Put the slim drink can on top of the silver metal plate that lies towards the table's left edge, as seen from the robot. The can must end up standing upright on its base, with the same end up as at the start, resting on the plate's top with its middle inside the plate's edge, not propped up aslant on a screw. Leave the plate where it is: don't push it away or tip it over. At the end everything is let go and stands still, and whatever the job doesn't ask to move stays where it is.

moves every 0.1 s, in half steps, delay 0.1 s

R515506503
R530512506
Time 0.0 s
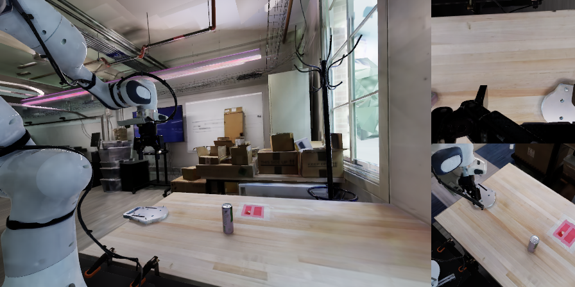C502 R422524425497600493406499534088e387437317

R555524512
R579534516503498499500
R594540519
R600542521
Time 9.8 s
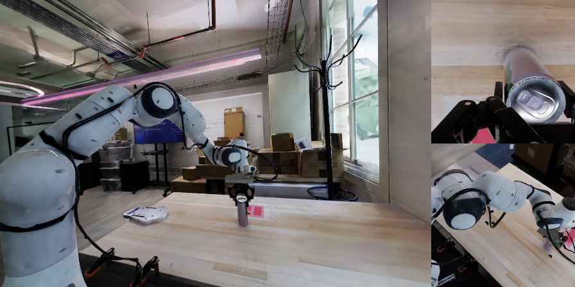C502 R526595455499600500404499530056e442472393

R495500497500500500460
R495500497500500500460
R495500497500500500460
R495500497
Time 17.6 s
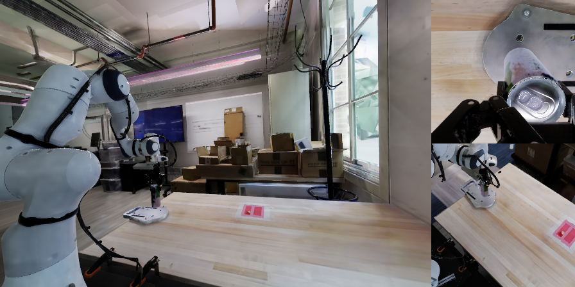C502 R397579493499600499405500530054e395451392

R450528519
R463530515
R469530513
R476524510
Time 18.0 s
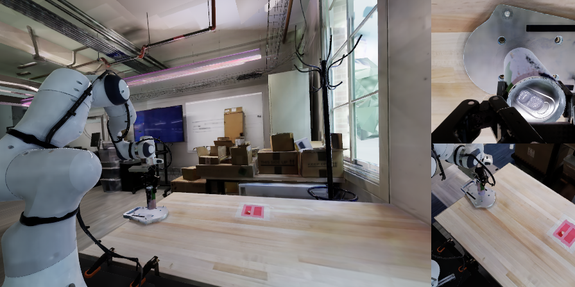C502 R390583495500600499405500530054e393453395

R480522508
R484518506
R487518505
R485518504
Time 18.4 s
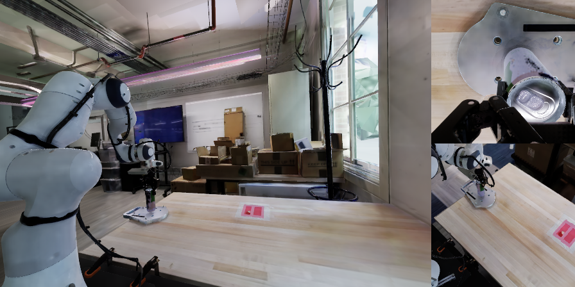C502 R389587495500600498405500530054e392455397

R485520504
R486520503
R486514503
R486508503
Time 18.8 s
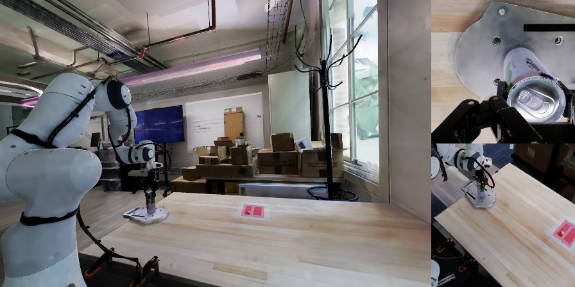C502 R389589495500600498405500530054e392456399

R486504503
R486504503
R488504499
R491504499
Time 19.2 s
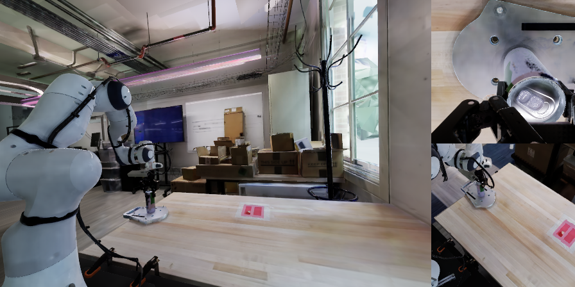C502 R388590496500600499405500530054e392457399

R495504497
R497504498
R498504496
R498504496
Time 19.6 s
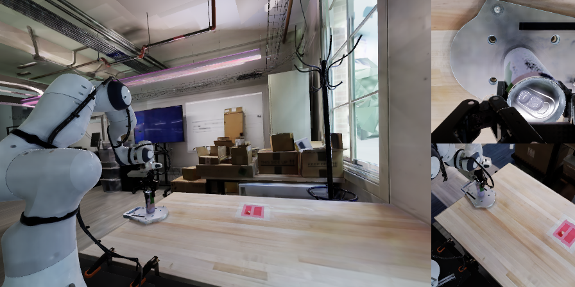C502 R387590496500600500405500530054e392457399

R499504494
R499504494
R501504496
R501504496
R501504496
R501504496
R501502496500500500535
R501502496500500500535
R501502496500500500535
R502498497500500500527
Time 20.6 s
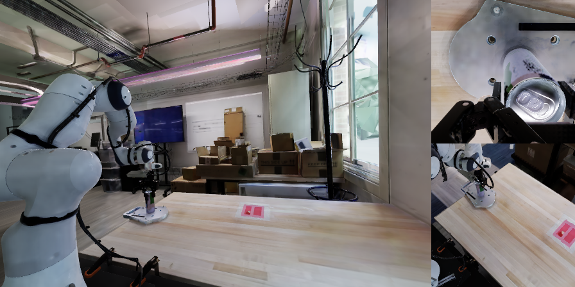C502 R387590496499600500404499530065e392457399

R504486501500500500518
R503478502500500500510
R503452502
R503424502
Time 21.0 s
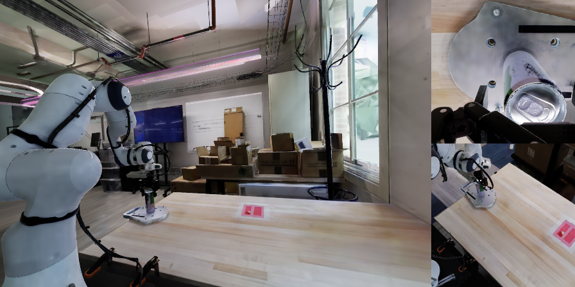C502 R387591496499600500404499529088e392456399

R504392501
R503370495
R505370493
R504382491
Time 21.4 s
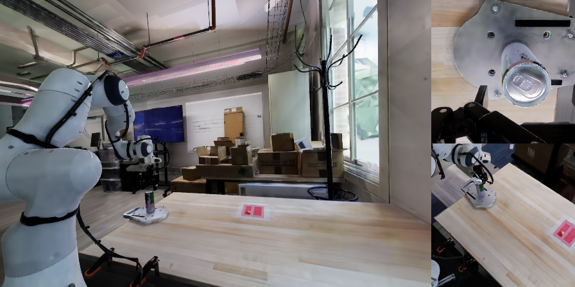C502 R387579497499600502404499530088e392452394

R502420490
R502454490
R504478491
R503490492
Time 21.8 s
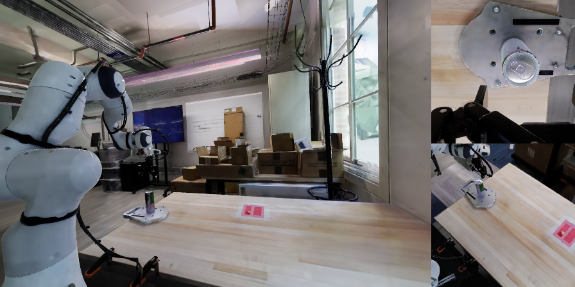C502 R387568497499600502405498530088e392448389

R503490492
R503490495
R503490499
R502490501
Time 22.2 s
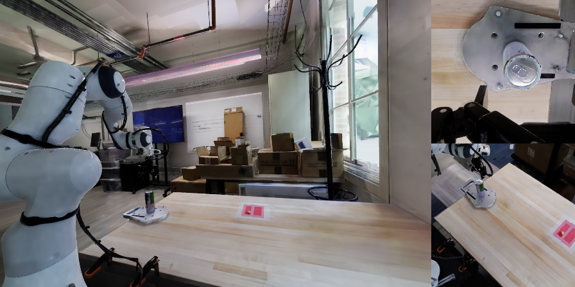C502 R387567496499600500404499530088e392448389

R502492501
R502496501
hold
hold
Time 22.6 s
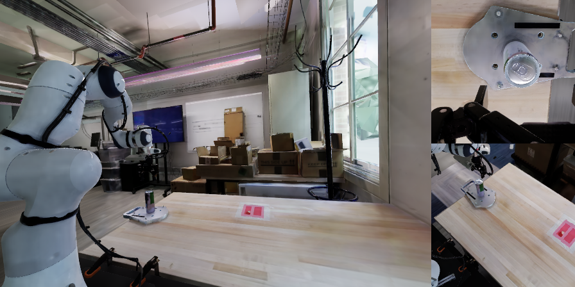C502 R387566496499600500404499530088e392448389

hold
hold
hold
hold
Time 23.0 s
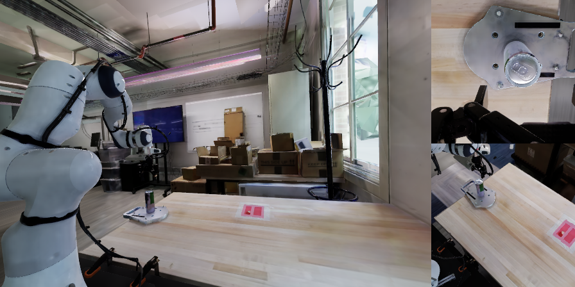C502 R387566496499600500405499530088e393448389

hold
hold
hold
hold
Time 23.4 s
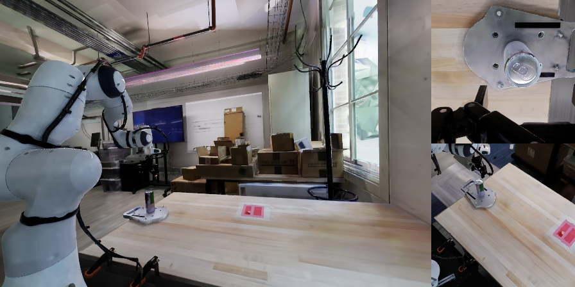C502 R387566496499600500405499530088e393448389

hold
hold
hold
hold
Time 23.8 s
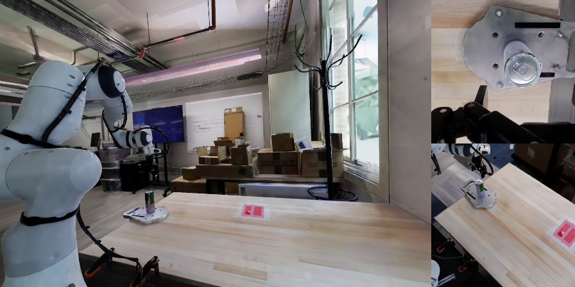C502 R387566496499600500405499530088e393448389

done
